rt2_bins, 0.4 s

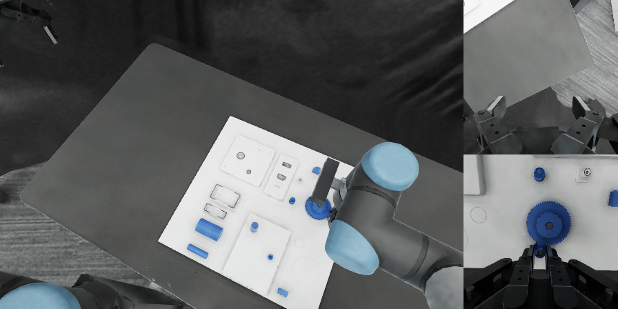R 434 -139 39, 0 0 -100, 100 0 0, 14. L 351 469 363, -1 0 -100, -87 50 1, 85. Camera 154 -10 766, 39 19 -90, 44 -90 0

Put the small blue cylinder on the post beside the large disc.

0 128 128 128 128 128 128 171 128 128 128 128 128 128 1
